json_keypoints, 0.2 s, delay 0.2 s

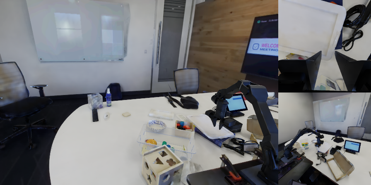R 421 -167 123, -3 -5 -100, -99 -16 4, 36. Camera -228 616 671, 89 -28 -35, -28 -96 4
{"arm": {"points": [425.1, -161.2, 243.1, 449.2, -162.5, 122.2, 393.8, -171.5, 124.3]}}

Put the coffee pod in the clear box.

{"arm": {"points": [473.2, -50.9, 243.0, 496.4, -60.1, 122.2, 453.6, -96.6, 130.1]}}
